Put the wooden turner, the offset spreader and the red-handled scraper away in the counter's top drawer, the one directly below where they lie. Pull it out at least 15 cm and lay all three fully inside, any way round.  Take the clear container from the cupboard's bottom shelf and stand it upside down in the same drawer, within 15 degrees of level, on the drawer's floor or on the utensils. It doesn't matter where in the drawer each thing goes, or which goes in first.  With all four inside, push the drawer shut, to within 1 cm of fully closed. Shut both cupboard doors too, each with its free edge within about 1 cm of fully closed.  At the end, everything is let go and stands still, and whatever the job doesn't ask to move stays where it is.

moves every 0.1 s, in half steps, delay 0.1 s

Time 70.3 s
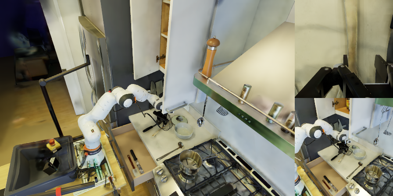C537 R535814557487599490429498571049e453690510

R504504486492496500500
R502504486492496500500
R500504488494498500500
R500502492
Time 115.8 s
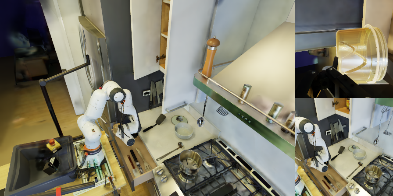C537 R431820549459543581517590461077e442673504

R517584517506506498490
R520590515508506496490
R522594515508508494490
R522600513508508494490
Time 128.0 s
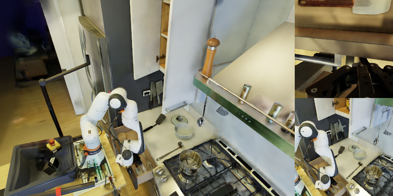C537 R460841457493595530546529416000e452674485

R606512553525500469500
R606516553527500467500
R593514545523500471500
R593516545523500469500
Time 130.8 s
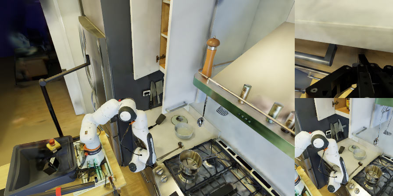C537 R512849482543566561566523428000e466693477

R512502514504504504500
R510502514504504504500
R510502514504504504500
R510500512504504504500
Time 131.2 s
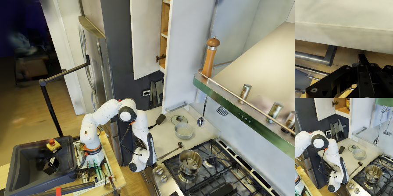C537 R512849482543566561566523428000e466693477

R510500512
R510500512
R510500512
R489470482502502502500
R467442453
R450404434500500498500
R430370426502498496500
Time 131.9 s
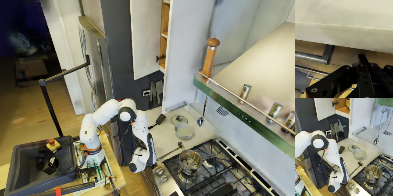C537 R512848479544567560565523428000e466691476

R437384452
R439364478508498494500
R442352498508498492500
R440336508508496490500
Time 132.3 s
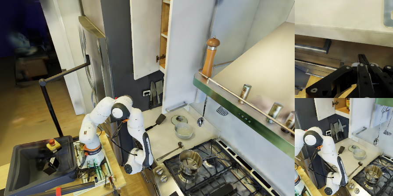C537 R507834469546566559565520427000e458680470

R450366510508498492500
R448358510508498492500
R450354508508500492500
R450340504508500492500
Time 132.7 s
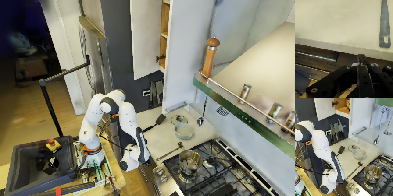C537 R504816468550561561568517428000e444666468

R458326501508500492500
R464362503508500494500
R468360503508502492500
R472358501508502492500
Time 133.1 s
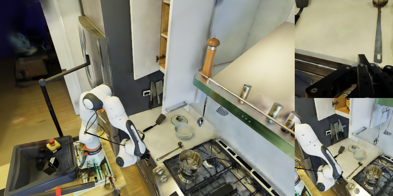C537 R503795466554556563569514429000e424655464

R478348497508500492500
R488336492508502490500
R496330488508502490500
R498332488508502490500
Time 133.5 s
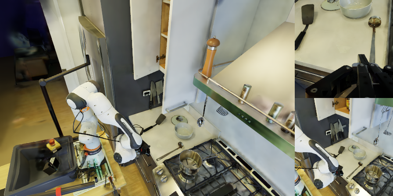C537 R505775464557551565570512429000e403650462

R500336488506502490500
R504342486506502490500
R508344486504502490500
R512348486504500492500
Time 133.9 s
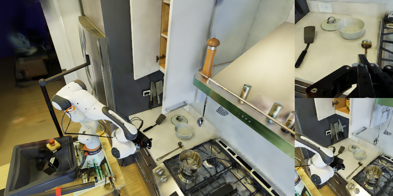C537 R509751461562543565570508429000e383650461

R512350486504498492500
R514352486506498494500
R515354484506498494500
R517358485506498496500
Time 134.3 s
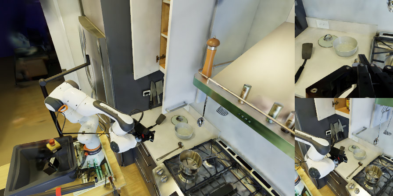C537 R514727458566536566569504428000e373652462

R517360485504498496500
R520362487504498496500
R524364489504498496500
R538370503504498498500
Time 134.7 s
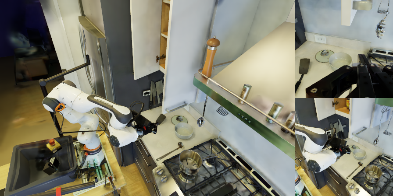C537 R518703455569529566569500428000e369653463

R552376514504498500500
R575396540
R596414561504498504500
R594448563502498506500
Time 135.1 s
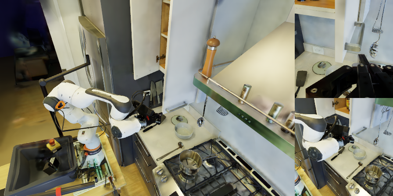C537 R525683457570524567570497428000e371653463

R584476551502500508500
R567494534502502510500
R551498522502504510500
R540498513504504508500
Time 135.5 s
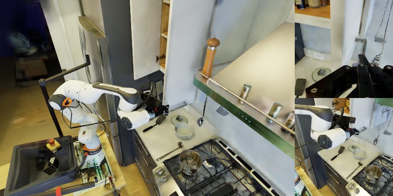C537 R535677466568525569571497430000e378651463

R532496513504504508500
R528498511504504508500
R526500513504504508500
R526500513502504506500
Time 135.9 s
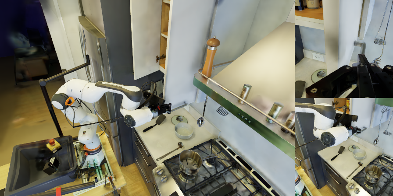C537 R538675467568525569571497430000e381650464

R528502513502504506500
R524504511502504506500
R518506507504504508500
R514508502504504508500
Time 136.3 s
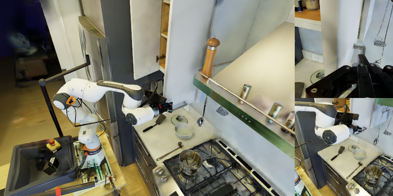C537 R540674469569525568571497430000e383650464

R512508502504504508500
R510508502504504506500
R510508502504504506500
R508508502502502506500
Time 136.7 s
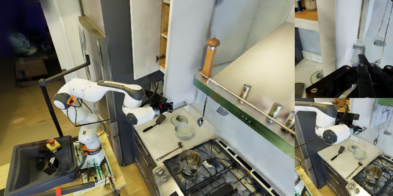C537 R541674469569525568571498429000e383650464

R506506502
R504502500
hold
hold
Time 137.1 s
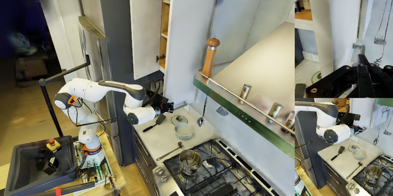C537 R542675469569526568570500429000e384650464

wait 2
R496502500
R485502520
R475504541
R460504565
R447504584
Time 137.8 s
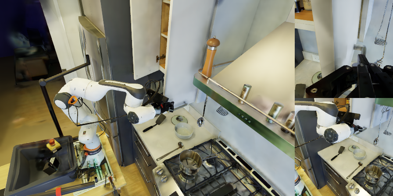C537 R543675472569526568570500429000e384650464

R446504572
R443504580502496500500
R443504582
R445506584502496498500
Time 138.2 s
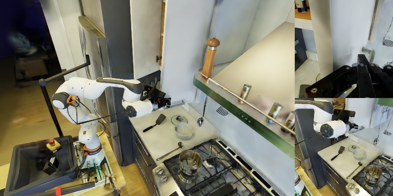C537 R538675482568527568571500429000e378651466

R447504594
R451504598504496498500
R453504599504496498500
R461506601506496500500
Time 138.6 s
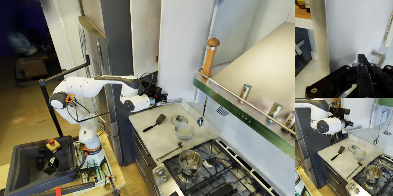C537 R534675495567528569572499430000e373652466

R467506601506496500500
R471506597504496500500
R479506597
R485506598504496500500
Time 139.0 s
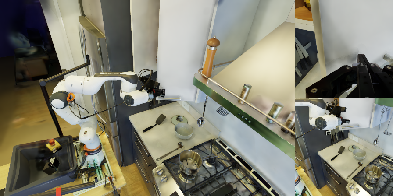C537 R532675510566528570573499432000e372652467

R491506596
R503506596
R517506595504496500500
R527504593
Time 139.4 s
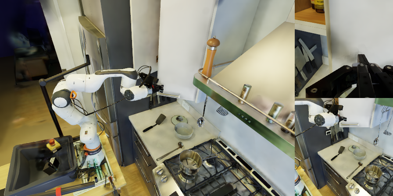C537 R530675524564527571574499433000e373652468

R539502591
R549502592502496498500
R551502590
R559502588
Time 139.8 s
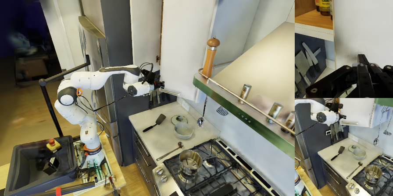C537 R533675537563527573575500434000e379650471

R567500586502496498500
R569500582
R575500580502496496500
R576500574
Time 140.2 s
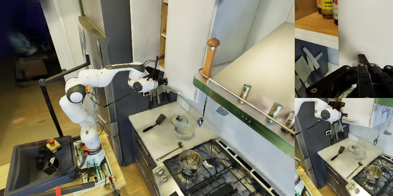C537 R540675549561528574577501436000e390649474

R568500564
R562500554500498496500
R555498544
R545498531
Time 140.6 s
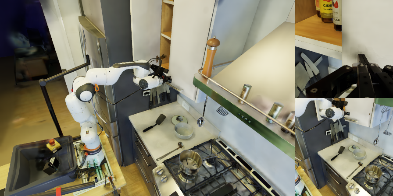C537 R548676559561527575577502437000e401650477

R539498525500498496500
R533500519
R529500517
R522500513
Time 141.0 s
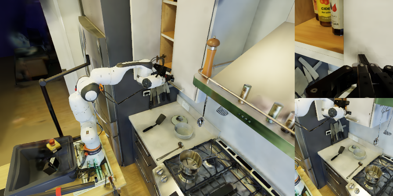C537 R553675562560526575578502437000e406650479

R520500509
R516502507
R516502505496498496500
R516504505496498496500
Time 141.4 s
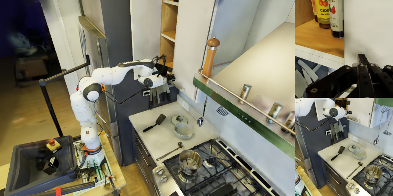C537 R555675564560525576578503437000e409651480

R518504505494498496500
R518504507494498498500
R514504504
R510504502
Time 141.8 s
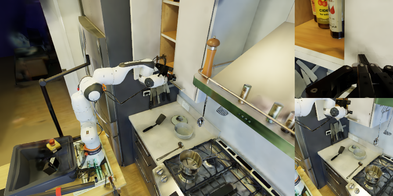C537 R557675565560526576578501438000e410651480

R508504502
R506504500
R504504500
R504504500
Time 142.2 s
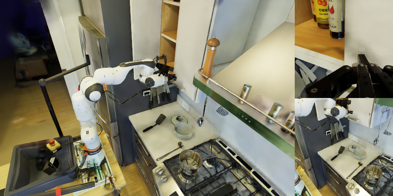C537 R557675565560526576578501438000e411651481

R502504500
hold
hold
hold
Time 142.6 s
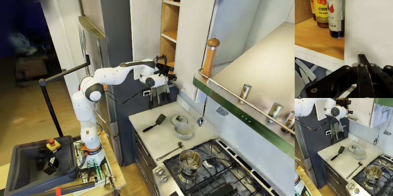C537 R558676565560527576579500438000e411651481

hold
R472500491500498498500
R443500482500494500500
R413500473500490500500
R415500473502490498500
R399498467502490498500
R391498461502488498500
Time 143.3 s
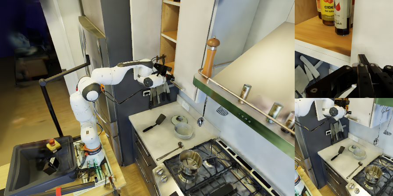C537 R552676564558527577580500440000e406650479

R379500456502486498500
R401500461502488498500
R395502465502488496500
R391502469504488496500
